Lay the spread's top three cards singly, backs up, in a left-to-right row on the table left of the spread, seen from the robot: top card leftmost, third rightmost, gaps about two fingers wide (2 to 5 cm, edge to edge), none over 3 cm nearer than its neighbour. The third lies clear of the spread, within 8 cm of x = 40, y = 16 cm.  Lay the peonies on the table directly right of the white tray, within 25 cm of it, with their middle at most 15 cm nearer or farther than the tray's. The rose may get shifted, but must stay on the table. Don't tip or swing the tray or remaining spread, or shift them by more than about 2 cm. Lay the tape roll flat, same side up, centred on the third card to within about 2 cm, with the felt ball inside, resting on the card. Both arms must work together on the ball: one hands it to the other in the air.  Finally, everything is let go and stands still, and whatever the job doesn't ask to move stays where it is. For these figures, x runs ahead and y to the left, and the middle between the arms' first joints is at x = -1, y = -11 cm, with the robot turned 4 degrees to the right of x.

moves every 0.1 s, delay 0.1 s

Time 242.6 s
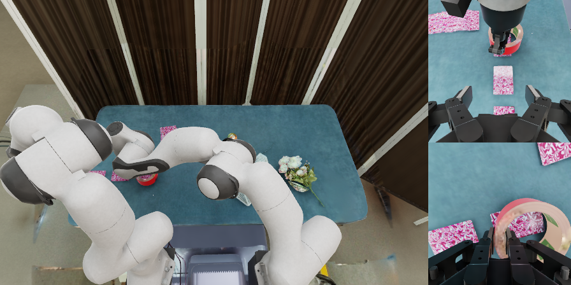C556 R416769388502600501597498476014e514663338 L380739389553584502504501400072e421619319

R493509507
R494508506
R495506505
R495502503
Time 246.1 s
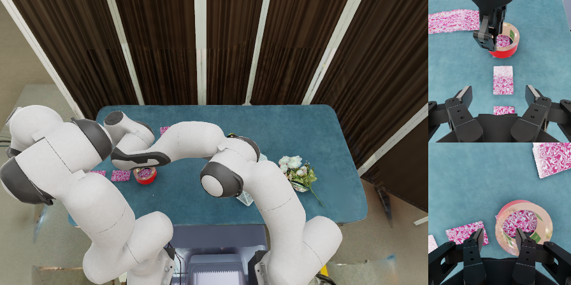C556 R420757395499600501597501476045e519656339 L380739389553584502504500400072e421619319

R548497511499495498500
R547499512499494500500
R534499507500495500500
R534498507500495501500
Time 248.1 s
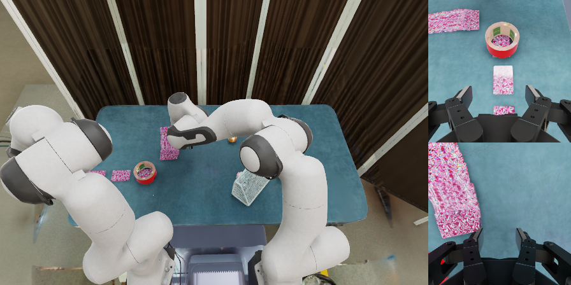C556 R475758417501600499599499488045e546638343 L380739389553585502504500400072e421619319

R533497513501494501500
R537497515501494501500
R529497512501495501500
R531497513501495501500
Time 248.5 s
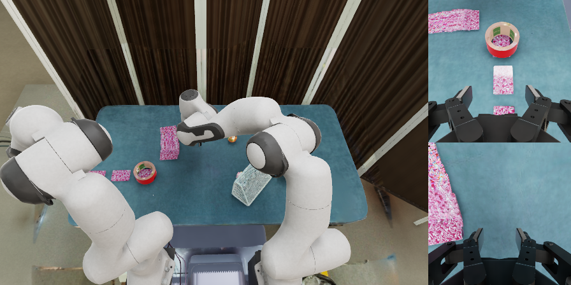C556 R486758422501600499600499490045e552636343 L380739389553585502504500400072e421619319

R533497514501494501500
R538498516500494501500
R530498513500495501500
R532498514501495501500
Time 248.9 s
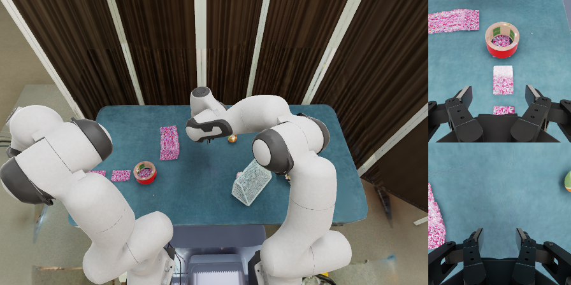C556 R497758426501600499600499493045e556635344 L380739389553585502504500400072e421619319

R533498515501495501500
R538498516501494501500
R530497513501495501500
R532497514501495500500
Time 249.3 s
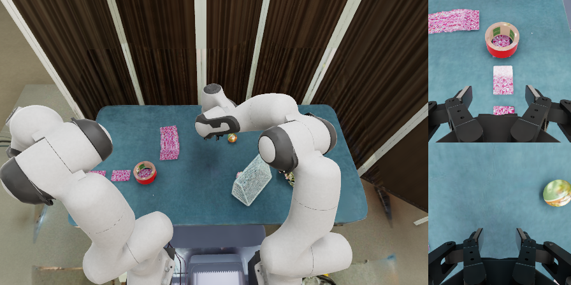C556 R506758430500600499600499495045e559635344 L380739389553585502504500400072e421619319

R533498515501494500500
R537498517501494500500
R529498514501495501500
R528498514501495501500
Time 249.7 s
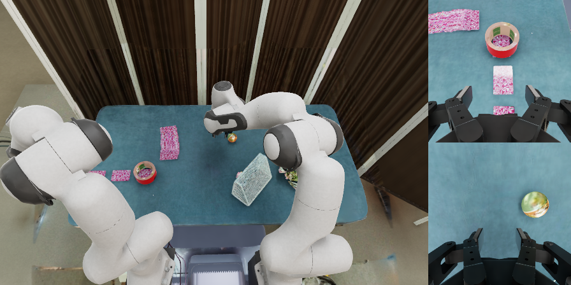C556 R516759434501600499600499497045e563635345 L380739389553585502504500400072e421619319

R525498514501495501500
R523498513501495501500
R520498513501495501500
R517498512501495500500
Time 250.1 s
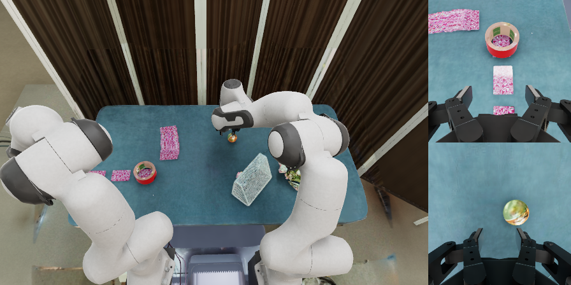C556 R524759437500600499600500499045e566635345 L380739389553585502504500400072e421619319

R513498512501495500500
R509500511501496500500
R507502511501496501500
R506503511501496501500
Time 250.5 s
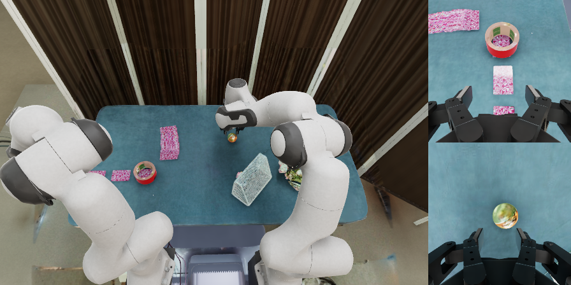C556 R528759438501600499600499500045e568635345 L380739389553585502504500400072e421619319

R506505511501497501500
R506507511501497501500
R503507511500497501500
R501507510500497501500
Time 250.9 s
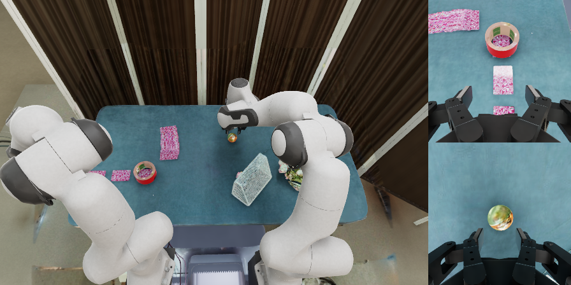C556 R531760439501600499600499500045e568635345 L380739389553585502504500400072e421619319

R499505510500497501500
R498504510501497501500
R498503510501497501500
R498503510501497501500
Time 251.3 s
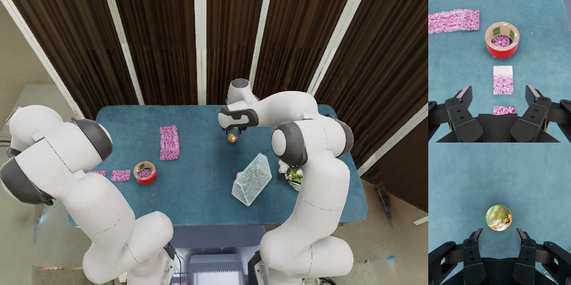C556 R531760439501600499600499501045e568636346 L380739389553585502504500400072e421619319

R499503509
R499503508
R499503505
R499501502
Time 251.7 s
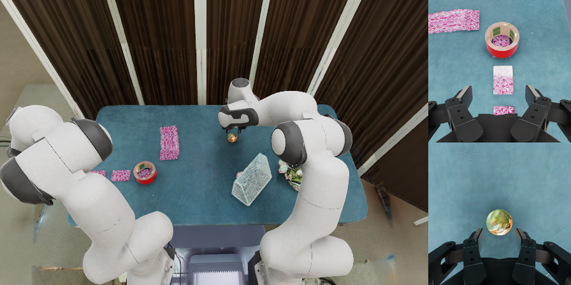C556 R531761441500600500600500503045e568637347 L380739389553585502504500400072e421619319

hold
hold
R499498499
R499499499
hold
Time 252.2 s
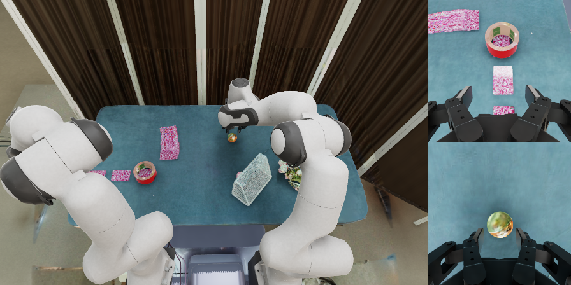C556 R530761441500600500600500503045e568637347 L380739389553585502504500400072e421619319

hold
hold
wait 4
R501508499500500500521
R501517499500500500521
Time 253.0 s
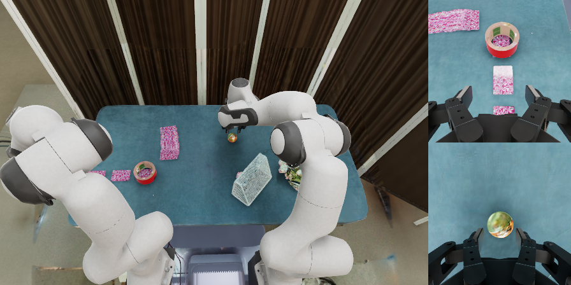C556 R530761441500600500600500503052e568638348 L380739389553585502504500400072e421619319

R501518499500500500518
R500523499500500500509
R500524499
R500523499
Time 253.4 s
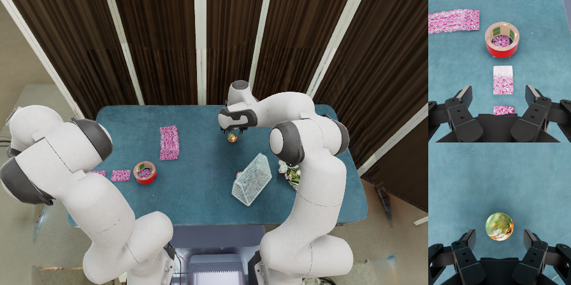C556 R530766441500600500600500503066e568639349 L380739389553585502504500400072e421619319

R500519500
R500517501
R500515501
R501514502
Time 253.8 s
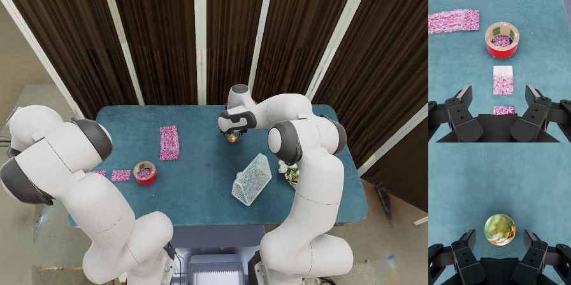C556 R530770441499600499600501503066e568641350 L380739389553585502504500400072e421619319

R501514502
R501515502
R500513503
R500510503
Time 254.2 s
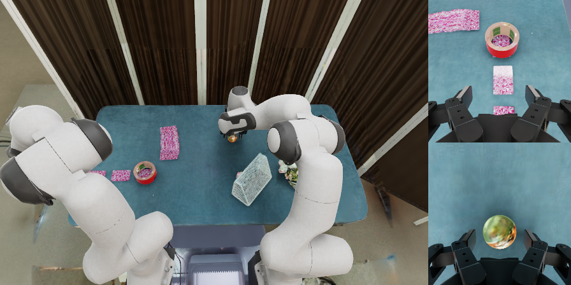C556 R530773440499600499600501503066e568642351 L380739389553585502504500400072e421619319

R500507503
R500505504
R500504504
R501504504
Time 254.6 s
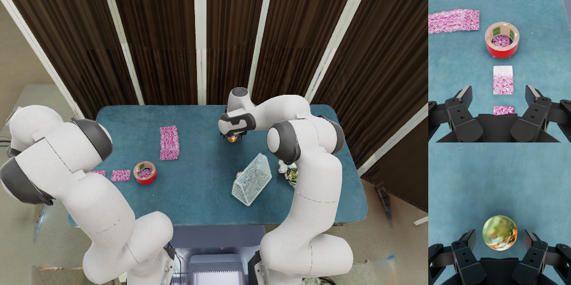C556 R531773440500600499600500504066e567643352 L380739389553585502504500400072e421619319

R500504503
R500504502
R499503501
hold
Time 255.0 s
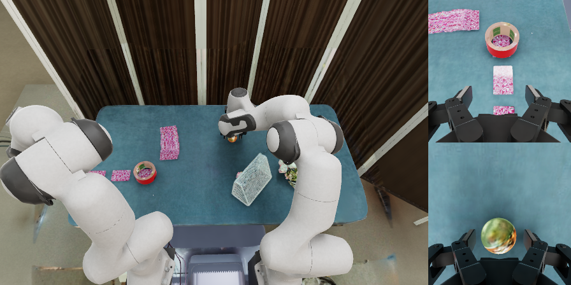C556 R531775441500600500600500503066e567644352 L380739389553585502504500400072e421619319

hold
hold
hold
hold
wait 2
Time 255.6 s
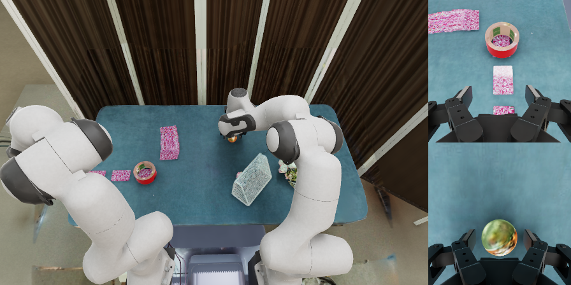C556 R530775441500600500600500503066e567644352 L380739389553585502504500400072e421619319

hold
hold
R501499499500500500460
R501499499500500500460
R501499499500500500460
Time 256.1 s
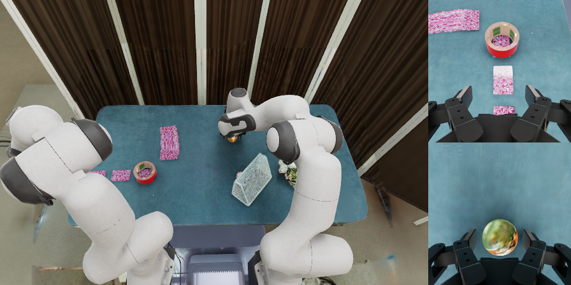C556 R530775441500600500600500503054e567644352 L380739389553585502504500400072e421619319

R501499499500500500460
R501499499500500500460
R501500499499500500460
R501500499499500500460
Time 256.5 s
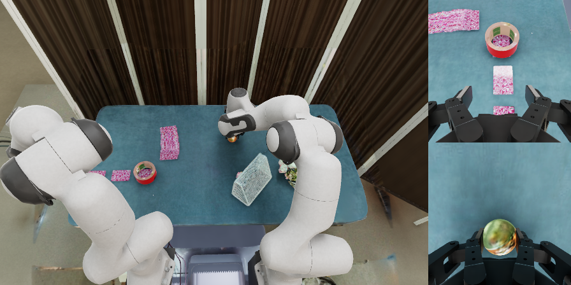C556 R530774441500600500600500503039e568644352 L380739389553585502504500400072e421619319

R501500499499500500460
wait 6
R498489499
R497478499
R493464499
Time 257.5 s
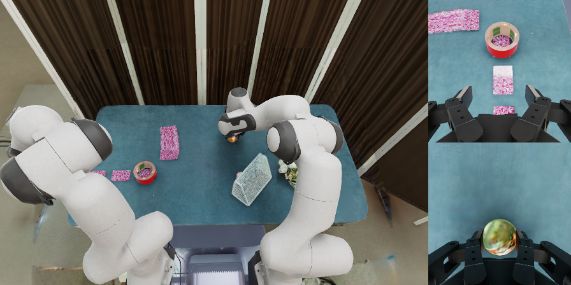C556 R530774441500600499600500503039e568643352 L380739389553585502504500400072e421619319

R491452499
R492455498
R482458495501500504490
R473464491500500509490
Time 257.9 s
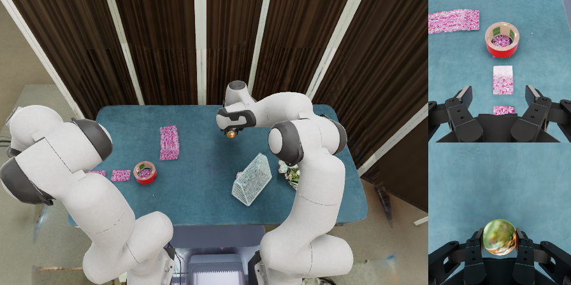C556 R525761442498600500600502503039e568639348 L380739389553585502504500400072e421619319

R470471488500500511490
R466477484499499513490
R464482482500499514490
R460484481500499515490
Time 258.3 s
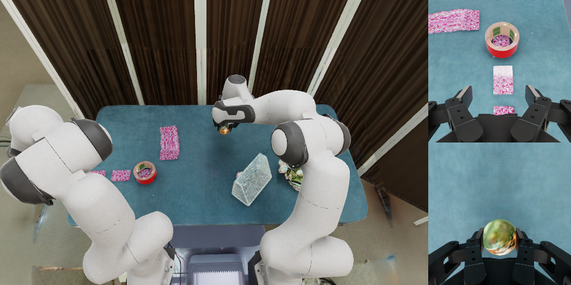C556 R514754438485599498599515502039e568636346 L380739389553585502504500400072e421619319

R470488485502499511490
R469488487502499512490 L507498501500500499500
R467488487503499513490 L513497502500500498500
R461486486503499515490 L518496502500500497500
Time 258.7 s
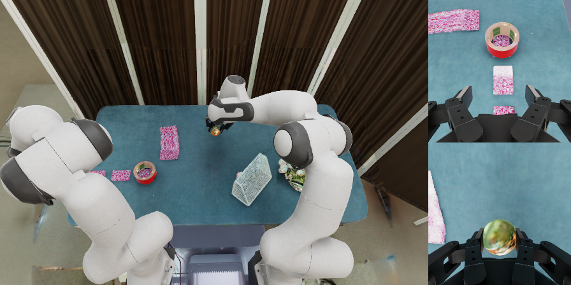C556 R503751434473596496596527502039e570635345 L381739389553585502503500400072e421619319

R471490489503500512490 L517496502500500496500
R470490489503500512490 L526492503500499494500
R467490489503500513490 L536489504500499492500
R461489488503500515490 L545487506501498490500
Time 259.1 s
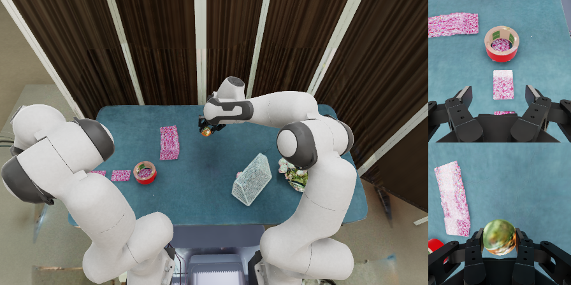C556 R493748431463593496593537502039e571635345 L385738390555584501502499400072e422619319

R470493490503500512490 L539488505501498491500
R468494489503500512490 L542487505501498491500
R466495488502501514490 L545485505501499490500
R460494486502501516490 L550484506501499489500
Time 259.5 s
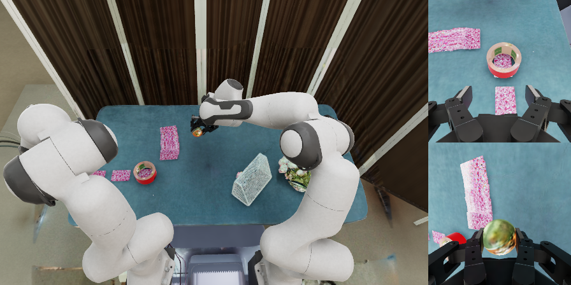C556 R483744427452587496587549502039e572635345 L396736392560580501502499400072e425617318

R469498489502501513490 L541486505501499491500
R470499486502501513490 L542486506501498491500
R469499482502501514490 L545485506501498490500
R464497478502501516490 L550484506501498488500
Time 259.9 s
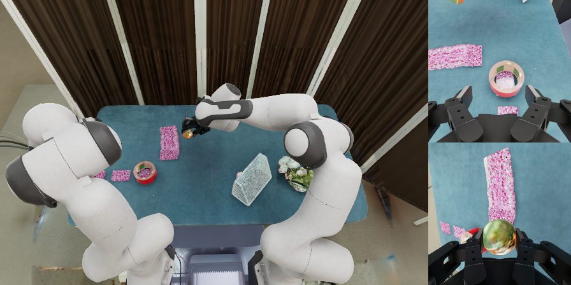C556 R472741423440580496580560502039e574636346 L407733394565576501502500400072e427616316

R473500482502501513490 L541486504501498490500
R474501478502501513490 L541486504501498490500
R474501474502501514490 L543485505501498490500
R471501469502501516490 L549484506500499489500
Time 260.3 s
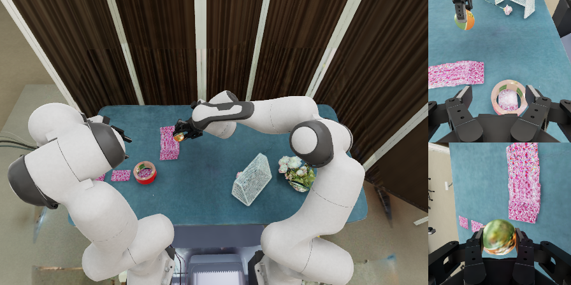C556 R461738415428570495570572502039e579640349 L420731396572570502503500400072e430615315

R478503474502502512490 L540486505500499491500
R478504472502502512490 L539490505500499491500
R477504469501502513490 L538493504501498491500
R475503467501501514490 L538495503501498491500
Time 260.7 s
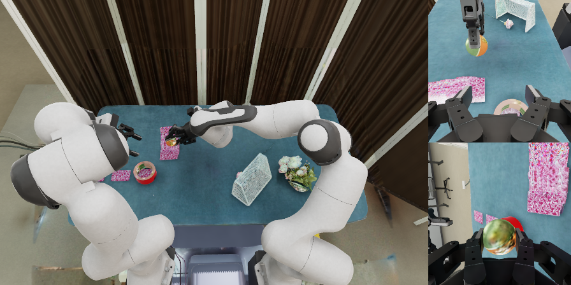C556 R454737407420560496560580502039e584646352 L430730397576565501502499400072e432615315

R478504469501501513490 L539500503501498493500
R481505473501502512490 L539505503501499495500
R488506481501502509490 L530504503501499497500
R494506487501502505490 L525507503502498498500
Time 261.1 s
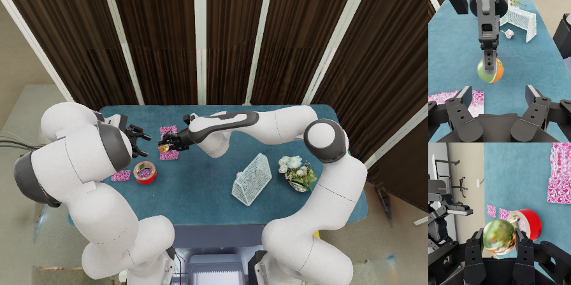C556 R448736400415552496552585501039e588653356 L439731397578562500502498400072e433615315

R499507492501501503490 L521508504502498498500
R501507495 L519509504502497498500
R501507495 L518508504502498498500
R501508494 L514506504502498499500
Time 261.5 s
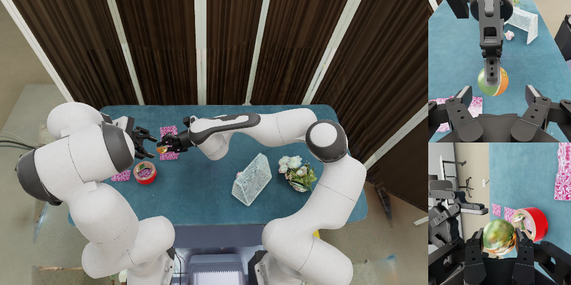C556 R448736400413550496550587501039e590657357 L445734397578562501502498400072e434615316

R500507494 L512505505502499499500
R500505495 L511505505502499498500
R500503498 L512505505502498498500
L512506506503498498500
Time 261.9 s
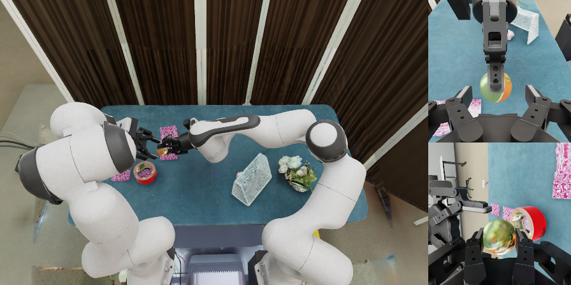C556 R448738398413550496550587502039e590657357 L446735397578563500502498400072e434615316

L513507506503499498500
L511506505503499498500
L509505505503499498500
L506504506503499498500
